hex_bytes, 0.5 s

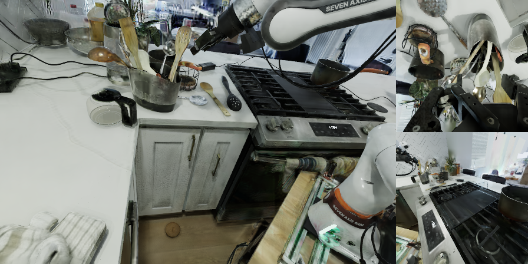R 34 190 665, -57 74 35, -53 -1 -84, 63. Camera 451, 10 63 77, 99 -16 0

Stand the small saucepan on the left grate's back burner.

7CC57295C8DA8378FB435
